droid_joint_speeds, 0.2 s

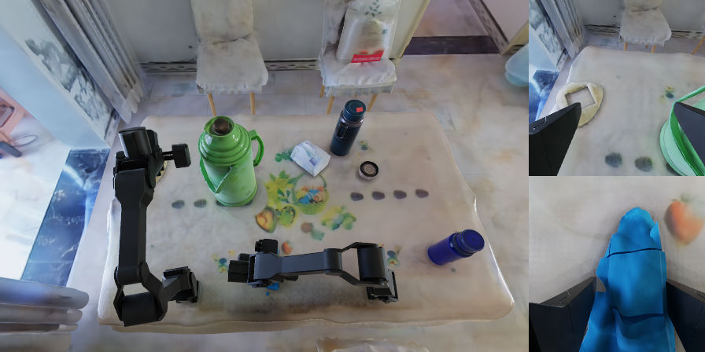R joints 86 113 73 -51 20 93, 83 41 17, 33 -4 -94, -13 -99 0, 55. L joints 8 70 74 -44 -1 1, 352 354 286, 75 13 -65, 14 -99 -3, 86. Camera -105 45 976, 47 1 -88, -1 -100 -1

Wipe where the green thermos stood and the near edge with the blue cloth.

[0.01, -0.20, -0.29, 0.08, 0.00, 0.01, 0.37, 0.00, 0.00, 0.00, 0.00, 0.00, 0.00, 0.00]
